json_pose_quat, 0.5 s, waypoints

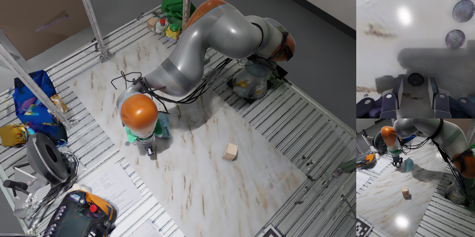R 670 -63 18, -1 0 -100, -39 -92 1, 40. Camera 842 320 1121, -31 -33 -89, -76 65 2
{"arm": {"position": [0.670, -0.063, 0.018], "rotation": [0.003, 0.980, -0.200, -0.002], "gripper": 0.040}}

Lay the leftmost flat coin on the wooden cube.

{"arm": {"position": [0.670, -0.063, 0.011], "rotation": [0.002, 0.981, -0.196, -0.001], "gripper": 0.035}}
